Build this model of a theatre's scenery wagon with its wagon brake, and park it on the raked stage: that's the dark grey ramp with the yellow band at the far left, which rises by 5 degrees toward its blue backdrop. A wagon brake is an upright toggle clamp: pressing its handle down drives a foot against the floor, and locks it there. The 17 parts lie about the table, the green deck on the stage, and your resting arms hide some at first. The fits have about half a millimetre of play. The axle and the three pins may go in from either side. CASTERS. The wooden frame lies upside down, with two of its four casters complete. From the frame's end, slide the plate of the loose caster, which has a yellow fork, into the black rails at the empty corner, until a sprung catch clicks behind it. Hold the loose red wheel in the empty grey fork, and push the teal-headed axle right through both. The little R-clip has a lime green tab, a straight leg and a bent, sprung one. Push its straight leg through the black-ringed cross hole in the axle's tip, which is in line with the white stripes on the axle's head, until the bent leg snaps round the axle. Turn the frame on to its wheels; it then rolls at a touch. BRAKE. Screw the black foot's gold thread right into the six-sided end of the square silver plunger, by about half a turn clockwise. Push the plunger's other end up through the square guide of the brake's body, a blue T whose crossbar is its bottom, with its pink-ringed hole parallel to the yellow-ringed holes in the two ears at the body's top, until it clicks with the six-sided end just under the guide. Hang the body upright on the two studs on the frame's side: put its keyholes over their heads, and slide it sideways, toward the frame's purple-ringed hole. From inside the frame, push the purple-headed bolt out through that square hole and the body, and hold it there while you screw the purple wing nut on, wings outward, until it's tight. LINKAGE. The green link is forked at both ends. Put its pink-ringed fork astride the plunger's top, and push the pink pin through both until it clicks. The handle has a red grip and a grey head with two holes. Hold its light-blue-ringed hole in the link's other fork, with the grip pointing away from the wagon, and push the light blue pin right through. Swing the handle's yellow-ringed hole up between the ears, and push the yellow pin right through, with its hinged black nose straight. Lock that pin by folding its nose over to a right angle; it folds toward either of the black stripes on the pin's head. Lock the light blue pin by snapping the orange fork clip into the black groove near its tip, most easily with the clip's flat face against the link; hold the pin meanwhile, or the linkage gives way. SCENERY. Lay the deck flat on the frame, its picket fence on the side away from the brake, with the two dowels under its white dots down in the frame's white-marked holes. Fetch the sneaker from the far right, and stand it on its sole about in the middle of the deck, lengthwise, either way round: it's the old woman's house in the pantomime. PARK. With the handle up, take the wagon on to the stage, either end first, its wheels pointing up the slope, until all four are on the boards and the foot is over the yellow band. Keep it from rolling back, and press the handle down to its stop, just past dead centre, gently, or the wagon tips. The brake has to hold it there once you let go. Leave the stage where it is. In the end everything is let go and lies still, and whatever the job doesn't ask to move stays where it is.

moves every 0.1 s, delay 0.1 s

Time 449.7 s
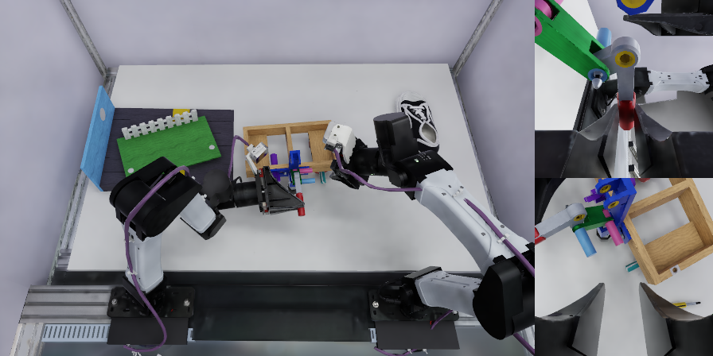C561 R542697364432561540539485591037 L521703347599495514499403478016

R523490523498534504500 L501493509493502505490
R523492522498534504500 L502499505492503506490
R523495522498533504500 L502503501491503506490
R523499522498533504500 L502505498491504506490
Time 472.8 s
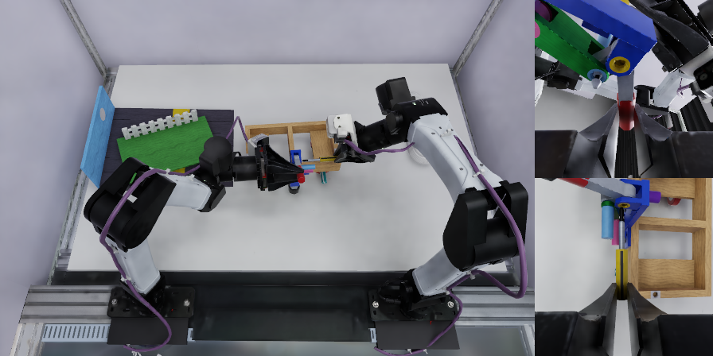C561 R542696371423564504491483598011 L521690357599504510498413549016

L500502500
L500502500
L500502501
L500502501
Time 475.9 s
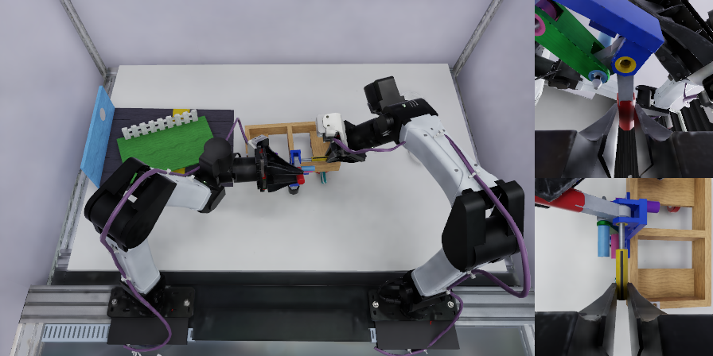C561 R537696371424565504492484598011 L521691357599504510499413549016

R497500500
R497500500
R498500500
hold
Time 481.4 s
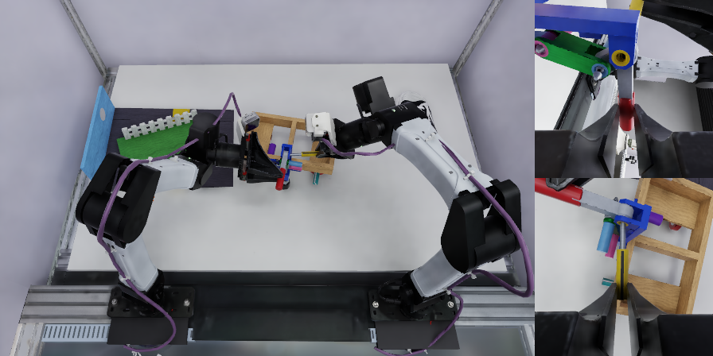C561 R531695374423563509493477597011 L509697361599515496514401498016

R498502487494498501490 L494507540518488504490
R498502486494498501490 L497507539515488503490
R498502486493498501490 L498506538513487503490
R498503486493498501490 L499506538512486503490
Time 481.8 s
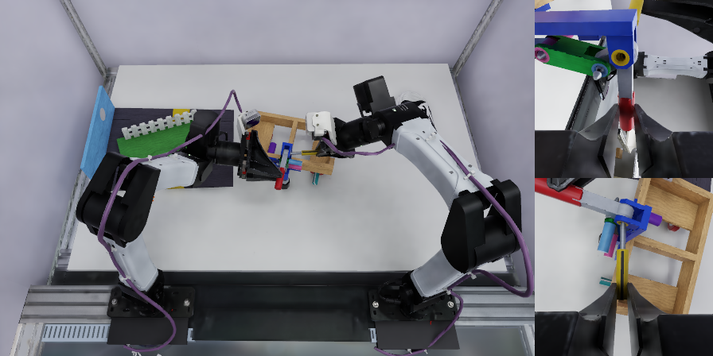C561 R532695374423563510493476597011 L509698362599515495515401491016

R497503486493498501490 L499505538511486503490
R497503486493498501490 L499505538510486503490
R497503486493498501490 L499505538510486503490
R497503486494498501490 L499505538510486503490
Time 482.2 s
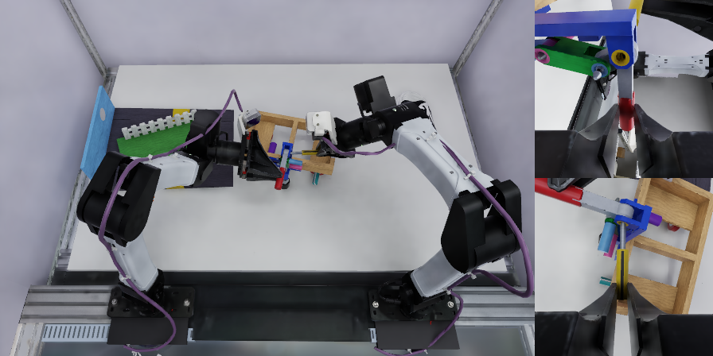C561 R532695374423563510493476597011 L509698362599515495515402490016

R497503486493498501490 L498505537510485503490
R497503486493498501490 L498505537510485503490
R497503485493497501490 L498505537510485503490
R497503486493498501490 L498505537510485503490
R497503486493500501490 L498504535509486503490
R497503486493502502490 L498504532508487503490
R497503486493504502490 L498504529507488502490
R497503486494505502490 L499503527506489502490
R497503487495506502490 L499503524505490502490
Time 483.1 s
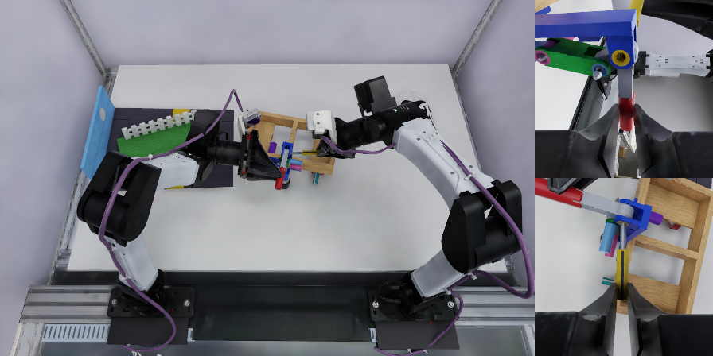C561 R532695374423563511496478598011 L509698362599515495514402489016

R497503489496506502490 L499502521505491502490
R497504490496507502490 L498502519504492501490
R497504491496507503490 L498502516503493501490
R497503492497507503490 L498501514503494501490
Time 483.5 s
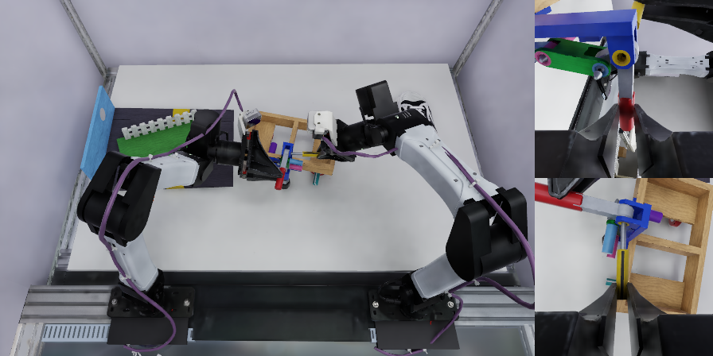C561 R532695372423562515503480598011 L509698362599515495514402489016

R496503493497507502490 L498501511502495501490
R496503495498507502490 L498501509501496500490
R496502496498507502490 L498500507501497500490
R497503497498508503490 L498500504500498500490
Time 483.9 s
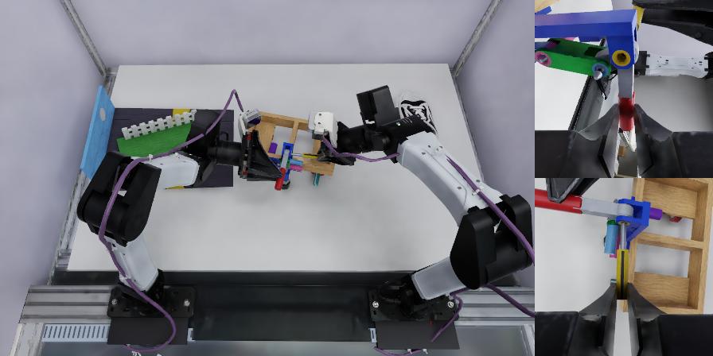C561 R532695371423561519510483598011 L509698362599515494514402490016

R497503498499508502490 L498500502
R497503499500506502490 L498500503
R497503501500504501490 L498500504
R497503502501503501490 L499500504
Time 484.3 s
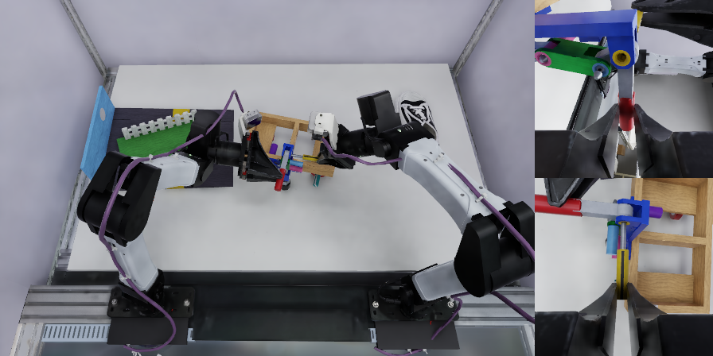C561 R532695369423560521516486598011 L509698361599515493514401490016

R497503502 L499500504
R497503503 L498500504
R498502503 L498500504
R498502503 L499500504
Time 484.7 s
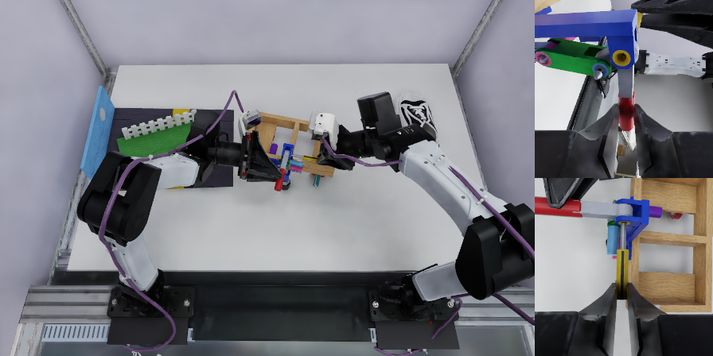C561 R532695369423560523517486597011 L509698361599515494514402490016

R498502503 L499500504
R499502503 L499500504
R499502503 L499500503
R500501502 L499500503
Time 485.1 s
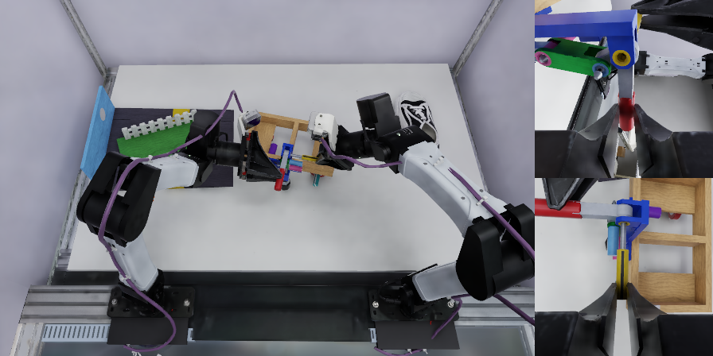C561 R532695369423559523518485597011 L509698361599515494514402490016

R500501502 L499500503
R500501502 L500500503
R501501502 L500500503
R501501502 L500500503
R501501502 L500500503
R500501501 L500500503
L500500502
L500500502
L500500502
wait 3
L500500501498500498490
L500499501496500496490
L500498501494500495490
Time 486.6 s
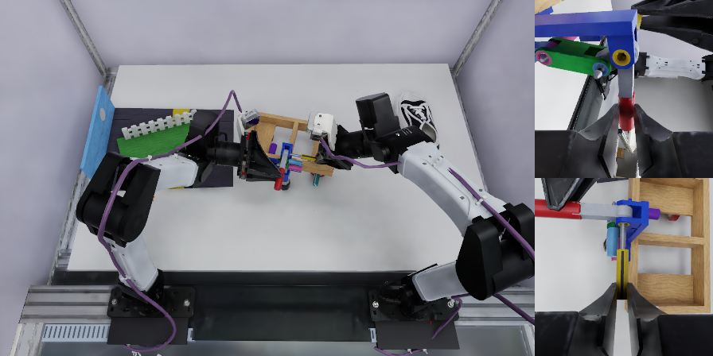C561 R531695370423559524517484597011 L509698362599515496514401490016

L500498500493501493490
R502501499 L499498500492502492490
R502501498 L499498498491503492490
R501501498 L498498498491503492490
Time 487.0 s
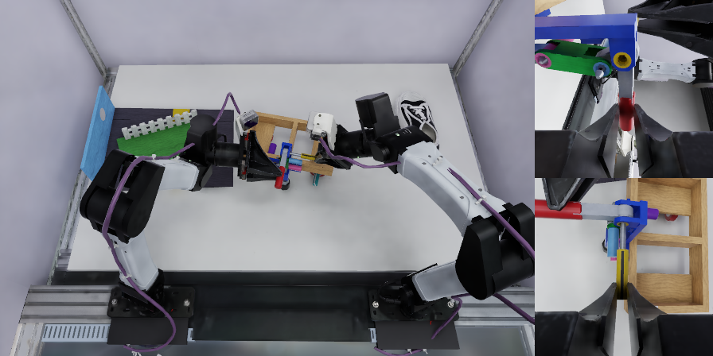C561 R531695370423559524518483597011 L509697362600510497509401495016

R501501498 L498498498490503492490
R501501498 L498498497492503494490
R501501498 L499499497494503496490
R501501498 L499499497496502498490
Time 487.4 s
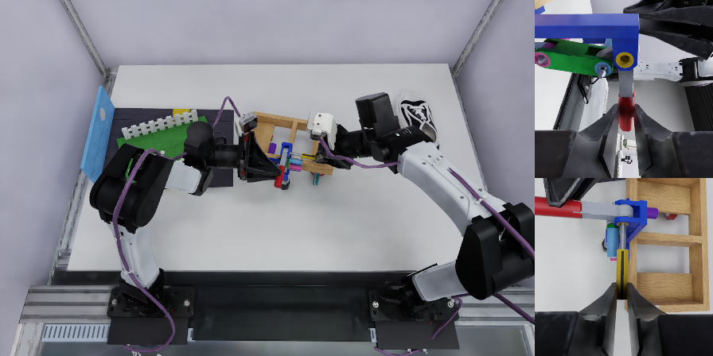C561 R531695370423559524518483597011 L509697363600503497503400501016

R501501498 L499500497497503499490
R501501498 L499501497498503499490
L499501497499503499490
L499501497
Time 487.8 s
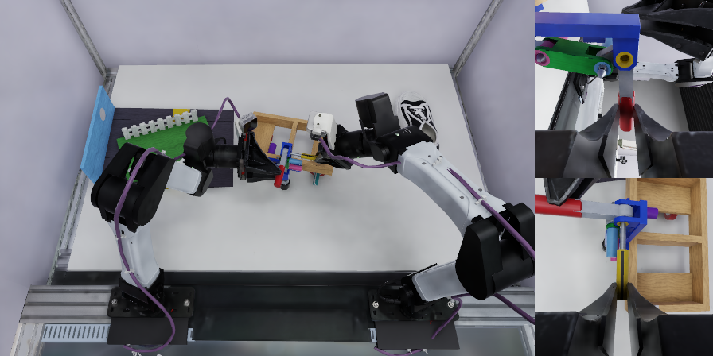C561 R531695370423559524518483597011 L509697363600502497502400504016

L499501497
L500501497
L500501497
L500501498
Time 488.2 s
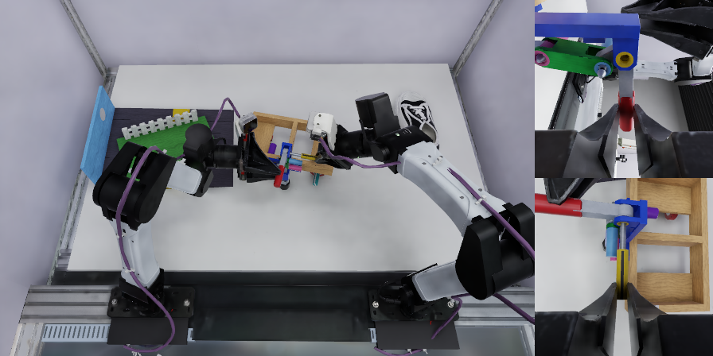C561 R531695370423559524518484597011 L509697362600501496501400504016

L500501498
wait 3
L500501497
L500501497
L500501497
R499499499499500501490 L500501497
L500501497
L500501497
R498499500 L500501497
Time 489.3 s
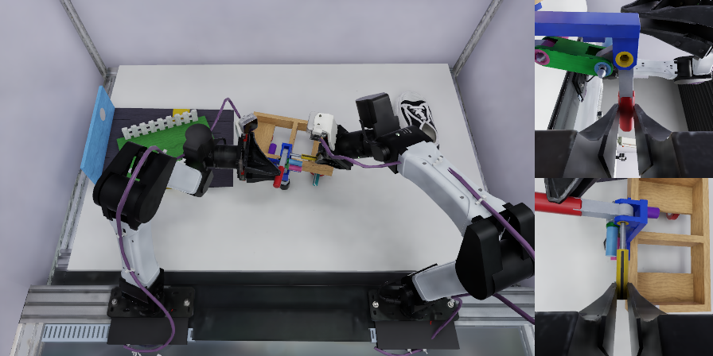C561 R531695370423559524518484597011 L508697362600501495501400504016

R497499501 L500501497
R496499501 L500501497
R495499502 L500501497
R494499502 L500501497
R493498502 L500501497
R492499501 L500501497
R491498502 L500501497
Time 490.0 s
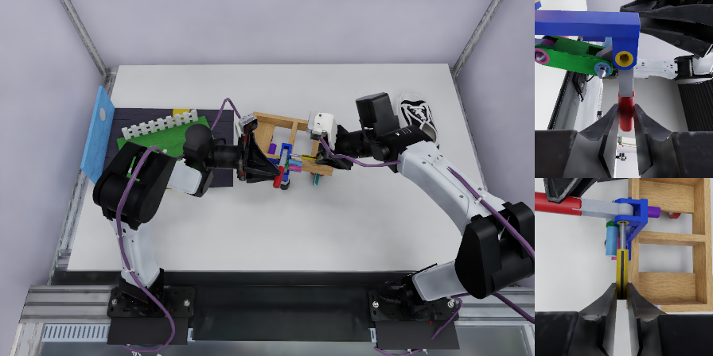C561 R531696370423560523518486597011 L508697362600501495501400504016

R490498502 L500500498
R488498503501499500490 L501500498
R487498503
R486498504
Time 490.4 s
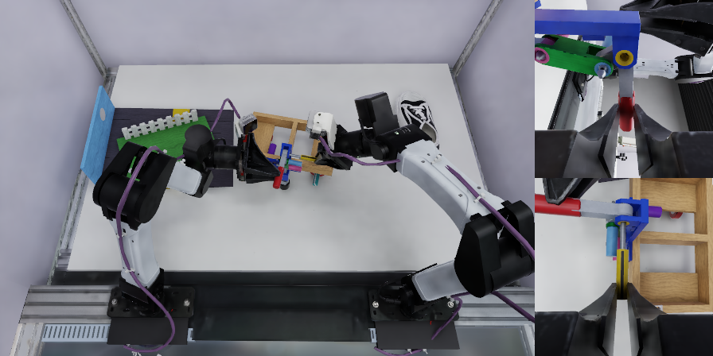C561 R531696370423560522518487597011 L508697362600501495501400504016

R484497504503499501490
R483496504503499501490
R482496505504499501490
R481496505504499501490
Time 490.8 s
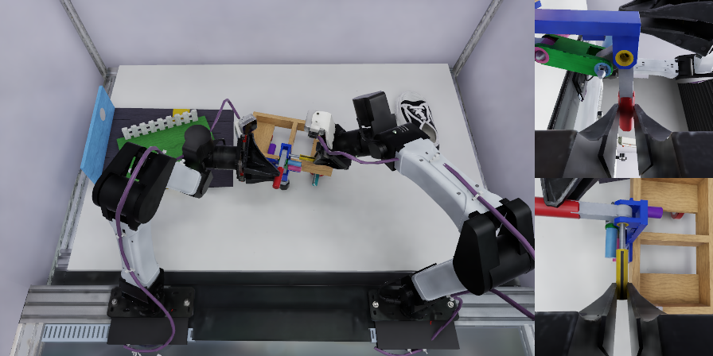C561 R530696370423560522518488598011 L508697362600501495501400504016

R481496505504499501490
R481496505504499501490
R500500500500500500490 L500500500
R500500500
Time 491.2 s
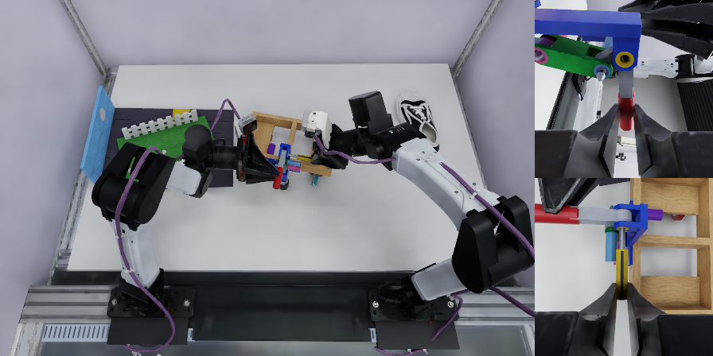C561 R529696370423560522519489598011 L508697361600501495502400504015

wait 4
R499498501 L500497499501501499490
R499497503502500500490 L500494498503501499490
R499497503 L500494498503501499490
R499496505503501500490 L500494498503501499490
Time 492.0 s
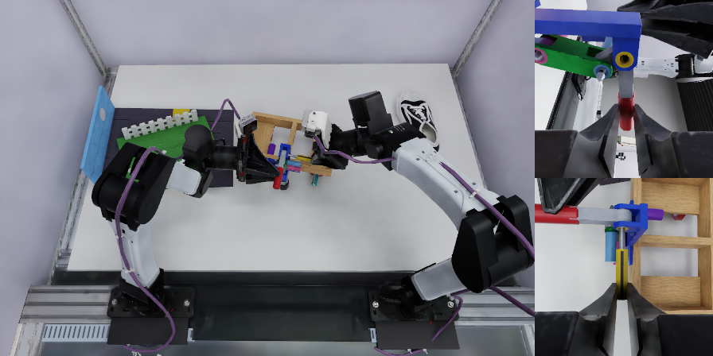C561 R529696370423560522519489598011 L508697361600501495502400505015

R500495506504501500490 L500494498503501498490
R500494508504502500490 L500495499503501498490
R500494509505502500490 L500495498503501498490
R499493510505502501490 L500495498503501498490
R498493510505502501490 L500495499503501498490
R497493510505502501490 L500495499503501498490
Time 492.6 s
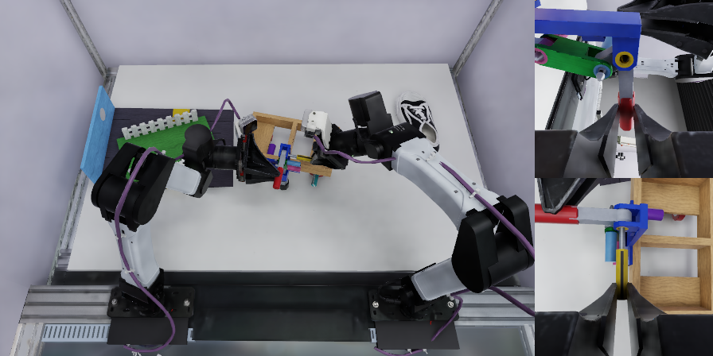C561 R529696370423560521519489598011 L508697361600502495502400505016

R496493510505502501490 L500495499503501498490
R495493510506502501490 L500495499503501498490
R495493511506502501490 L501495499504501499490
R500500500500500500490 L500500500500500500490
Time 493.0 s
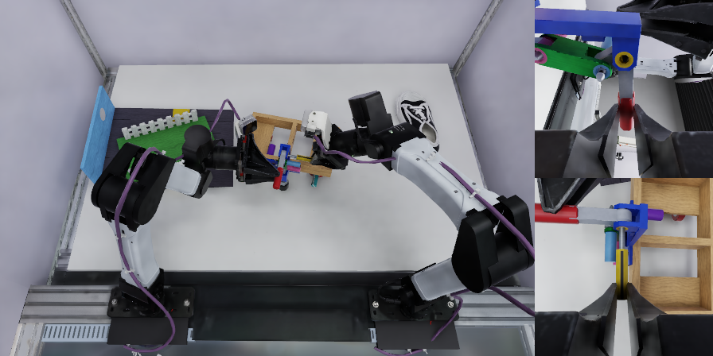C561 R528696370423560521518489598011 L508697361600501495502400506016

hold
hold
hold
hold
